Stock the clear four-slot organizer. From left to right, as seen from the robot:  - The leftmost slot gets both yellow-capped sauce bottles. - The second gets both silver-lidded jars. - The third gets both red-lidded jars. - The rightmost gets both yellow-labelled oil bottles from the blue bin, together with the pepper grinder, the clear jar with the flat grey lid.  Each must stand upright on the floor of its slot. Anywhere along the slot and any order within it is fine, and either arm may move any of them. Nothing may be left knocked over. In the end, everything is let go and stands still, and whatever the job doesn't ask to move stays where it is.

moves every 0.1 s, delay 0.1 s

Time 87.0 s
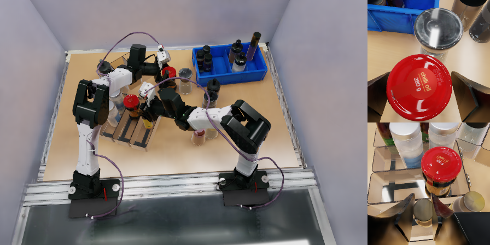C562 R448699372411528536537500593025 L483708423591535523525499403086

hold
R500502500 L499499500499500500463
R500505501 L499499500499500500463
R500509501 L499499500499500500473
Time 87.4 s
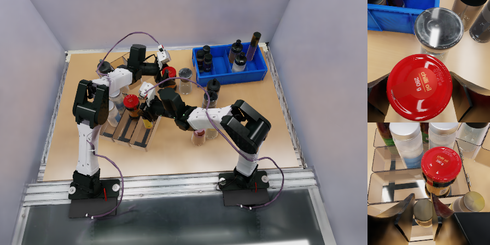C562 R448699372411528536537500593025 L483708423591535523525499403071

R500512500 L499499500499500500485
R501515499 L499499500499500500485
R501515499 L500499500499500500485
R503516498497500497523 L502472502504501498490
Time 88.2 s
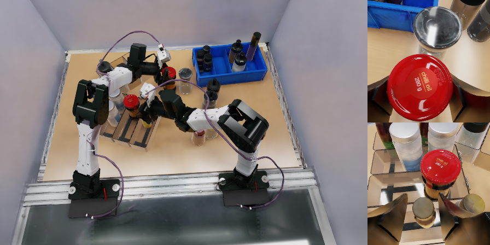C562 R447700372410524536537499593047 L482708422590538521525495403066

R506520496495500494500 L498353478514497492490
R511511493495500494500 L495338465518495491490
R517503489495499494500 L493333456519493489490
R523496487496499495500 L488346447518489490490
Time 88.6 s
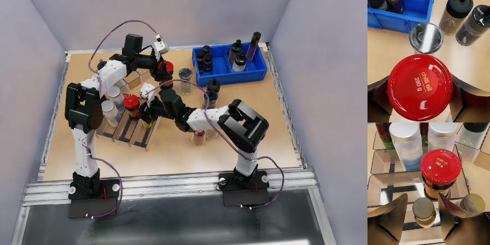C562 R447700372410525536537499593047 L480688416588541525531494405066

R528486486498499497500 L482368441515485491490
R540496487498498497500 L472397437510480493490
R552514486496496495500 L466417437507476494490
R566525496492495490521 L459432440506472494490
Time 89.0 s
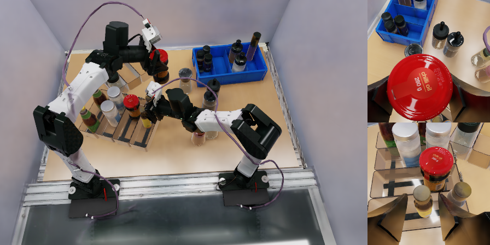C562 R456695370411524538538498592047 L475657399584536540542502409066

R571524505490495488521 L453437443507468494490
R568503523489495487534 L446448449509465492490
R564491531488494486520 L441458454510462491490
R551481544487494486514 L438478464510460491490
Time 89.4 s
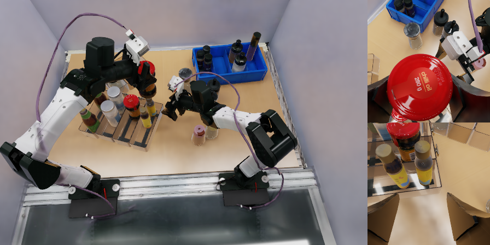C562 R478697380415533540542498591078 L463650378570541559564502423066

R542475552487494487500 L438493473508459491490
R532491555485494487500 L442508485508459490490
R527507555482495487500 L444517493508459490490
R519519544483495489500 L451520499509462490490
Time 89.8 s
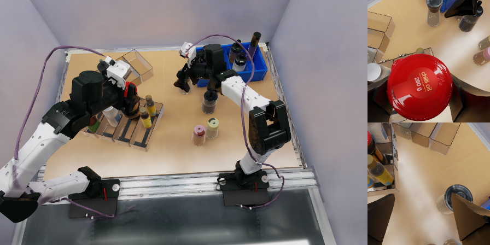C562 R491682406419539543544492590086 L447660363546544577585505447066

R512522533485495492500 L457518504510466489490
R506522515487495495500 L469506509513473487490
R503519507489496498500 L478496513515479486490
R501516500490496499500 L487483515516485486490
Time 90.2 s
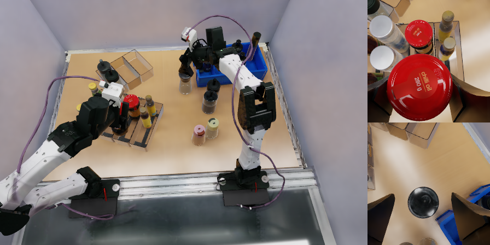C562 R494686423422548541543493590086 L433680358521551583595509470066

R501512498491497500500 L493474517517488486490
R500509495492497500500 L496469517517490486490
R500508491492497501500 L496468517517491487490
R499507489492497501500 L497466517516491488490
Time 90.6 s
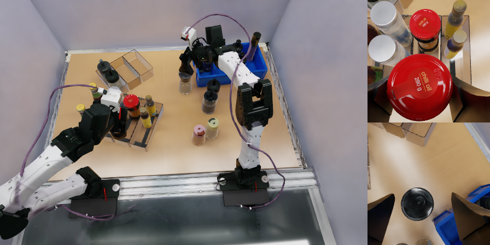C562 R495688425423550540543494590086 L431686358518550585597508475066

R499507489492497501500 L498464517516492488490
R499507490492497501500 L499461517515492488490
R499507490492497501500 L500462516515493488490
R499507491493497501500 L500462516515493488490
